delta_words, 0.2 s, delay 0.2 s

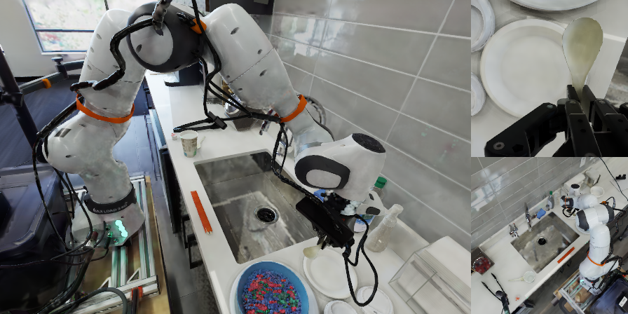R 283 568 412, 0 100 1, -57 -1 82, 11. Camera 657, 3 56 83, 100 -5 0

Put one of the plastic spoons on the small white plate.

R right 45 down 26 near 45 cw 2 close 11
